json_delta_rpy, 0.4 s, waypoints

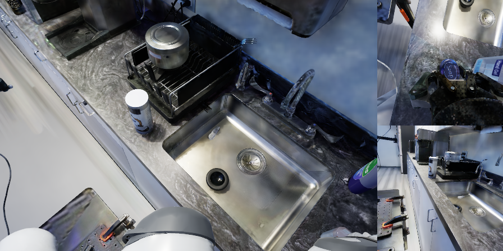R 478 -464 20, 5 32 -95, 98 15 10, 58. Camera 227 -191 798, 40 36 -84, 68 -74 1

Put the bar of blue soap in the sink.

{"arm": {"position": {"x": -8.8, "y": 45.8, "z": 47.9}, "rotation": {"roll": -0.7, "pitch": 0.2, "yaw": 0.0}, "grip": 0.22}}
